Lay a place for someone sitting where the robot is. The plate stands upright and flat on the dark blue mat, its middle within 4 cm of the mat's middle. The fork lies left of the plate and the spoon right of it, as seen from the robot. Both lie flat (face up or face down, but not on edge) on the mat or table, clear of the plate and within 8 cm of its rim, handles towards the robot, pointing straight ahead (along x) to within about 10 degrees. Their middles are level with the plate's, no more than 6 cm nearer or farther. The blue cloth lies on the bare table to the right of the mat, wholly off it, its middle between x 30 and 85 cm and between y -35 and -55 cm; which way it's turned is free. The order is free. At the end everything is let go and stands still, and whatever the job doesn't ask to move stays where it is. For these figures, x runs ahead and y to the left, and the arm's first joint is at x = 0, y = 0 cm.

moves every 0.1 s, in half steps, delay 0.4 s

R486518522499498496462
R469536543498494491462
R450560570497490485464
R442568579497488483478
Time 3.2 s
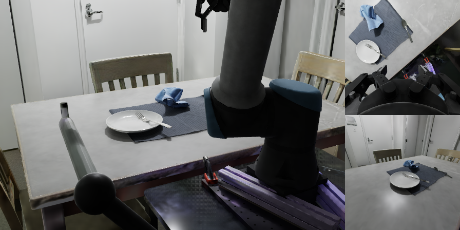C521 R535546530501600501596499471085

R435576587497488481492
R435576587497488483500
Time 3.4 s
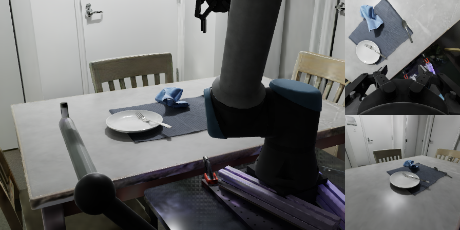C521 R534548532502600501596498472076

R435578587497488483500
R437578588495488483500
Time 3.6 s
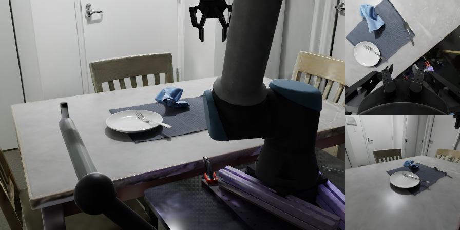C521 R529553539507600501597493475051

R437576588495488481500
R435576587495488481500
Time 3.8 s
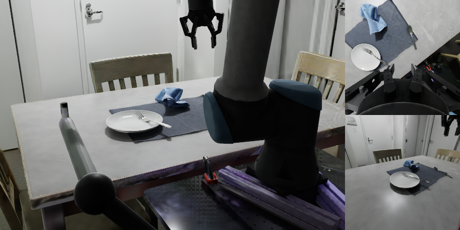C521 R523560547513599500597488479047

R435576587497488481500
R435578587497488481500
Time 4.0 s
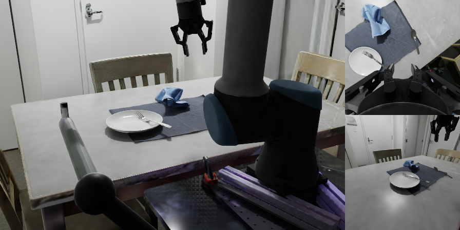C521 R518567555518598500597482482047

R437578588497488481500
R435578587495488481500
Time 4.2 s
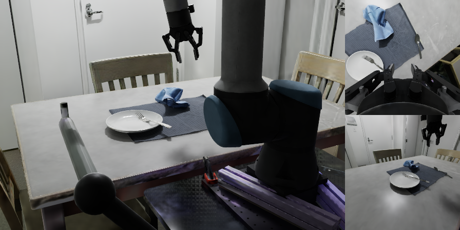C521 R512574563524597499596476486047

R437578586495488483500
R435578585495488483500
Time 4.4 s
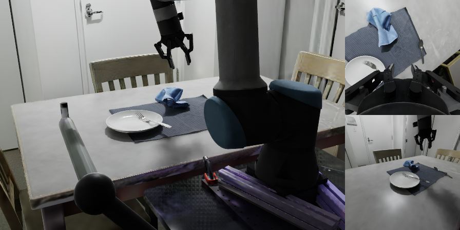C521 R506581572530596500595471490047

R445570573497490483500
R451558564497492485500
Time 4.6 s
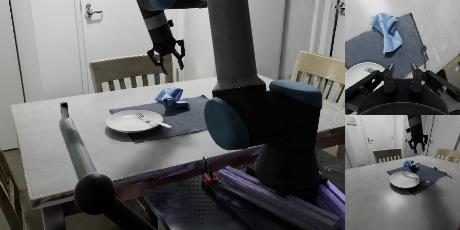C521 R500588580535594500593465494047

R474534532498496491500
R488516512
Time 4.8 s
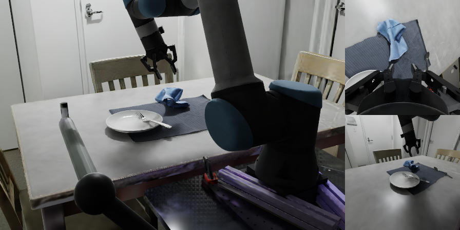C521 R494594588540592500592460498047

R499504496
R499502496
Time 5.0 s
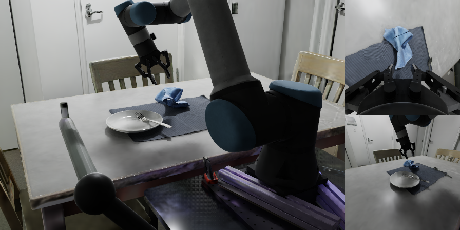C521 R489600596545589501589455501047

R501504496
R501504496
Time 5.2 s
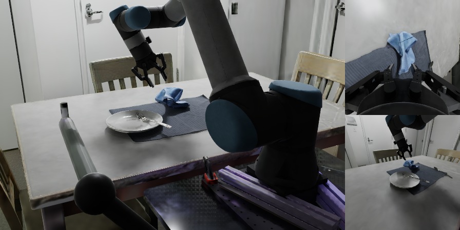C521 R487603599547588501588453502047

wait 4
R511518504500494500500
R524534511500490500500
R537552517500488500500
R541558518500492500500
R538558513
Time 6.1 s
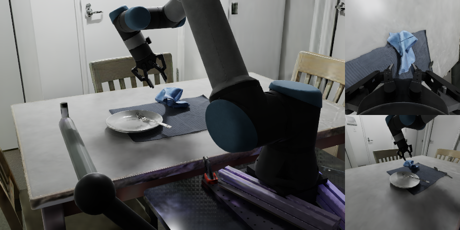C521 R487604598547588501588453503047

R533554506
R526542505
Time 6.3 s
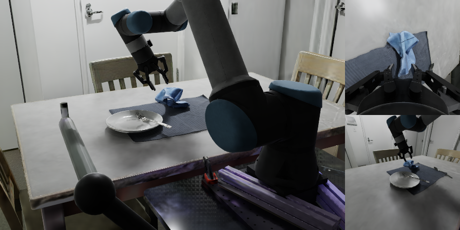C521 R489607599547588503588453506047

R522534504
R514518503
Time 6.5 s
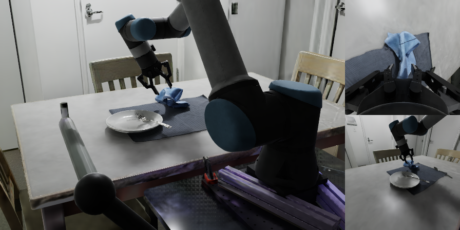C521 R493613601547588504588453508047

R510508502
R506502501
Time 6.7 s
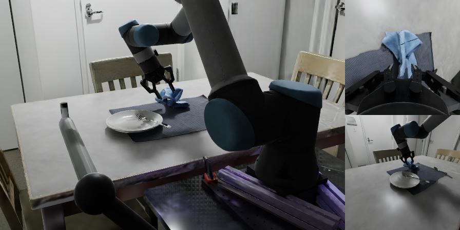C521 R494616601547588504588453508047

R506502503
R506502503
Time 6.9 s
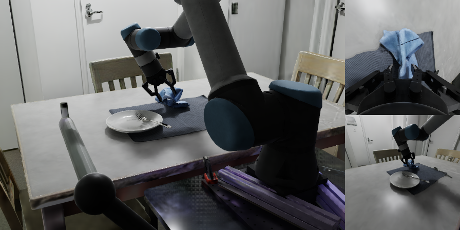C521 R496620601547588504588453508047

R504500503
hold
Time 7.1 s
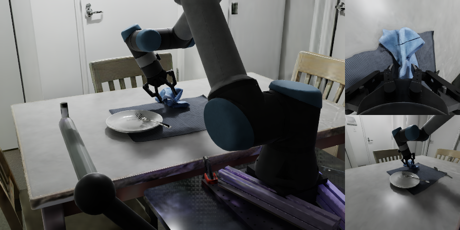C521 R497620601547588504588453508047

hold
hold
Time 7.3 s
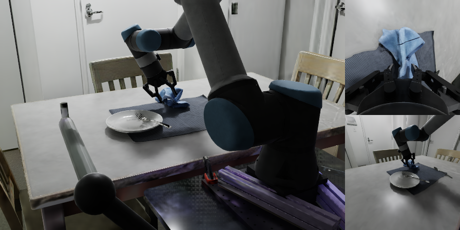C521 R497620601547588504588453508047

R502500502500500500460
R500498502500500500460
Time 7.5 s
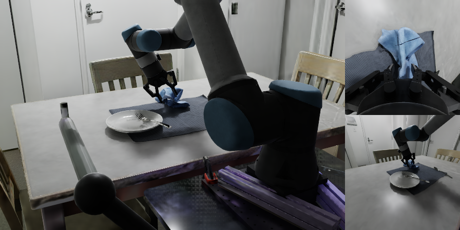C521 R497620601547588504588453508047

R500500502500500500460
R500500500500500500470
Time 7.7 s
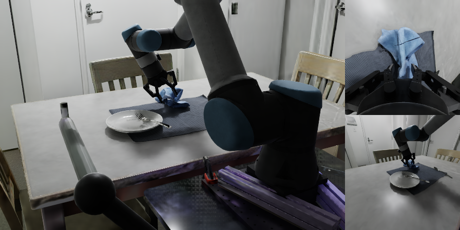C521 R497620601547588504588453508047

R500500500500500500476
R500500498500500500476
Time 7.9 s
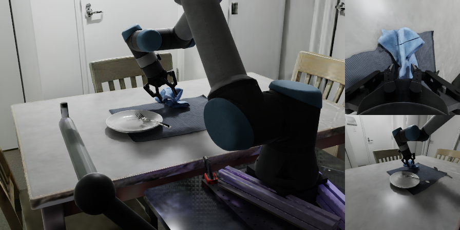C521 R497620601547588504588453508038

R500500500500500500476
hold
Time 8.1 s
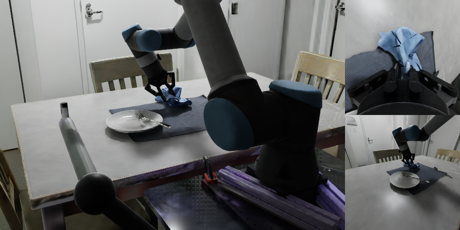C521 R497620602547588504588453508024

hold
hold
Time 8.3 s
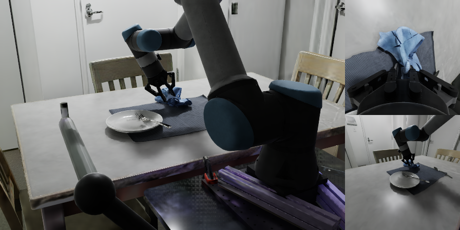C521 R497620602547588504588453508024

hold
hold
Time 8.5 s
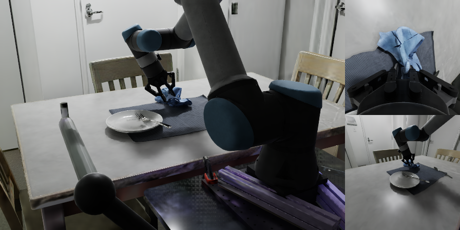C521 R497620602547588504588453508024

R500464498
R500428498
R502382500
R505364505
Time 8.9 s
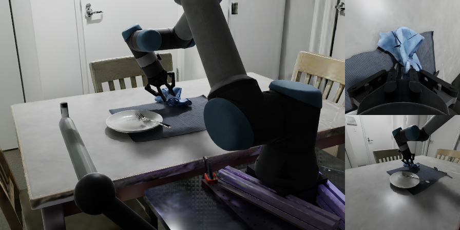C521 R497620602547588504588453508024

R546378517
R587406527
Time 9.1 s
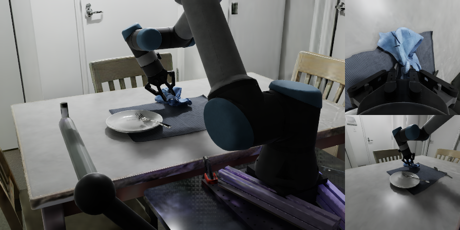C521 R497617601547588504588453509024

R626452536
R635478540
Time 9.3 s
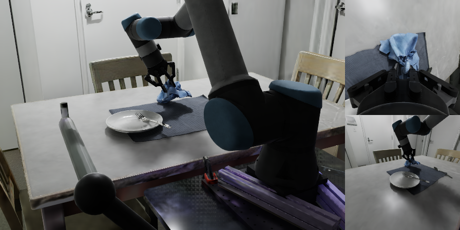C521 R498607601547588504588453509024

R641500541
R641500539
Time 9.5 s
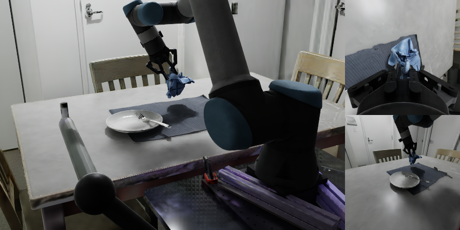C521 R499598602547588504588453509024

R639500539
R641498539
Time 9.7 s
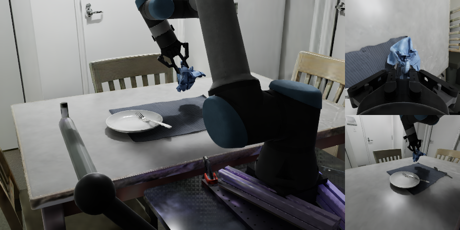C521 R514593606547588504588453509024

R641498539
R641500539
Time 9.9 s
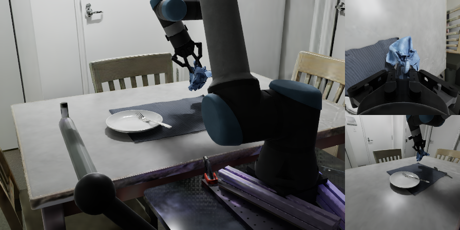C521 R523593609547588504588453509024

R641500539
R639502539
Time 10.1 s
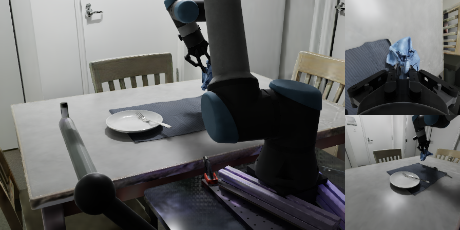C521 R539594613547588504588453509024

R640504537
R639506539
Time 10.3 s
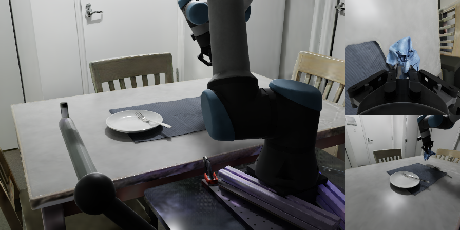C521 R552594617547588504588453508024

R636520536
R632534533
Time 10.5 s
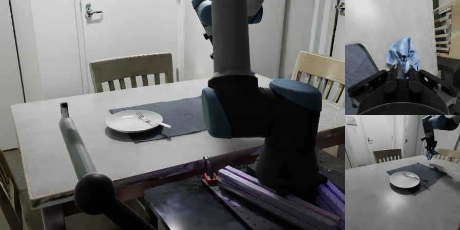C521 R562594620547588504588453508024

R586570508
R543598488
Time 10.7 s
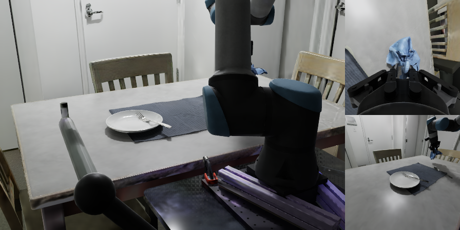C521 R578594624547588504588453508024

R508590471
R506564469
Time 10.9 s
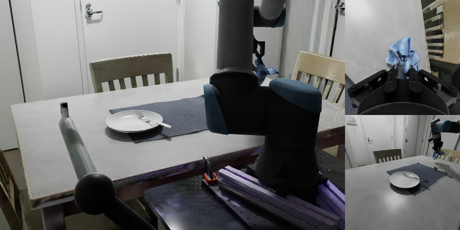C521 R590596627547588504588453508024

R503540464
R504540460
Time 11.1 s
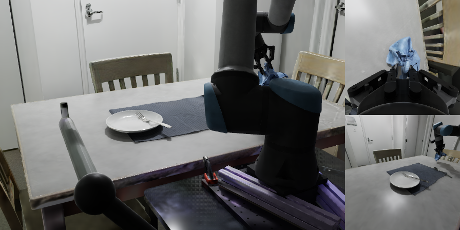C521 R598602628547588504588453508024

R503524474
R502508490
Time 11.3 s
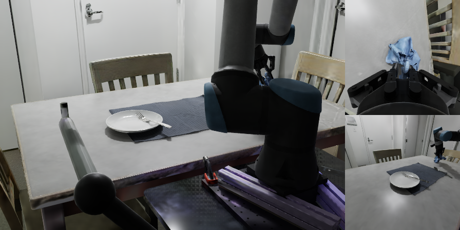C521 R599611625547588504588453508024

hold
hold
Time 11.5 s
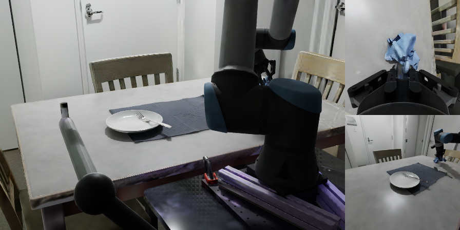C521 R599613622547588504588453508024

hold
hold
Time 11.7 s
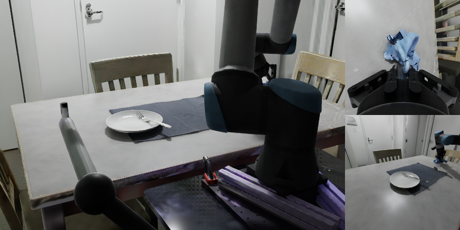C521 R599617619547588504588453508024

R500496500502500500527
R500496500502500500527
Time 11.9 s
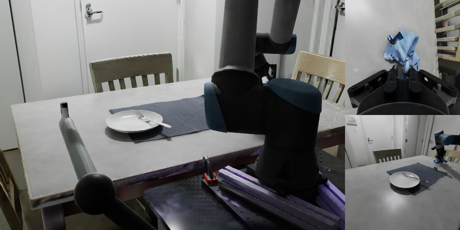C521 R599617619547588504588453508024

R500498500500500500527
R500500500500500500519
R500500500500500500507
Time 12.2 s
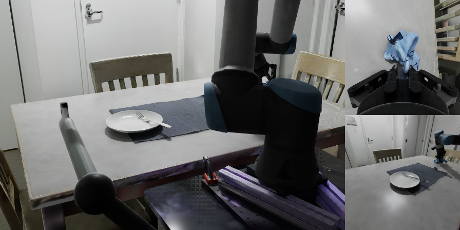C521 R599617619547588504588453508024

hold
hold
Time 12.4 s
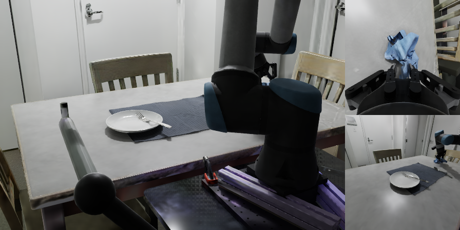C521 R599616619547588505588453508038

hold
hold
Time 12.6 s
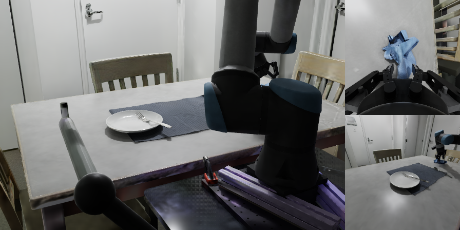C521 R599616619547588504588453508051

hold
hold
